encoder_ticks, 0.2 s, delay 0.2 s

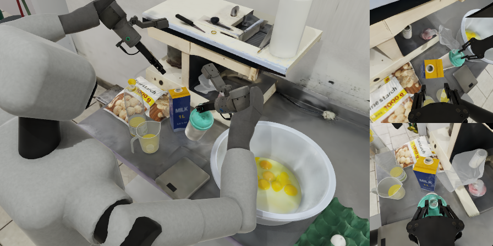R joints 54 20 -42 -72 9 43 60, 557 17 211, 23 72 -65, 95 -31 0, 23. L joints -108 53 104 -77 -96 59 -23, 557 212 296, 35 -49 -80, -56 -79 24, 46. Camera -102 -432 932, 55 44 -71, 63 -78 0
2665,2276,1576,1231,2152,2536,2736,23,822,2648,3235,1177,953,2719,1791,46

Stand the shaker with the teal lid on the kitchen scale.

2532,2401,1623,940,2190,2618,2737,0,822,2648,3235,1177,953,2719,1791,46
